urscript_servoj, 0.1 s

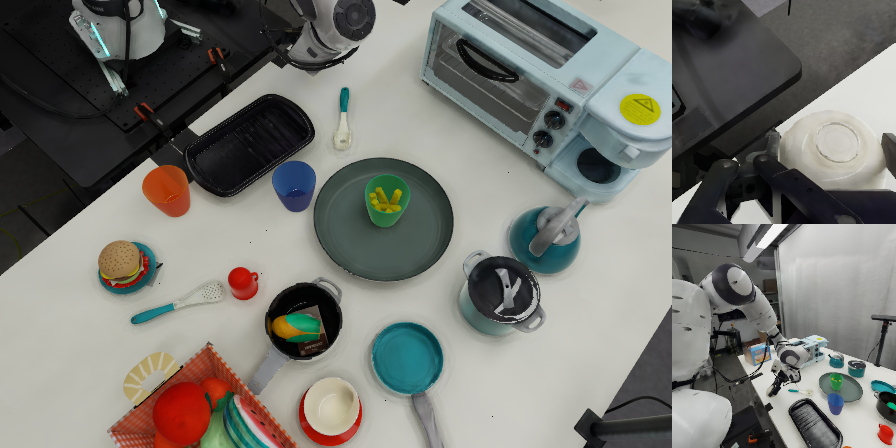R joints 45 24 -24 -132 44 113 26, 309 234 53, -60 33 -73, 59 80 -13, 77. Camera 910 -370 857, -30 34 -89, 75 66 0
servoj([0.7802, 0.4180, -0.4259, -2.3092, 0.7703, 1.9753, 0.4490])
rq_move(32)

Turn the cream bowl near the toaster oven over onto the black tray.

servoj([0.8949, 0.2340, -0.5035, -2.4569, 0.6133, 2.1392, 0.7388])
rq_move(147)
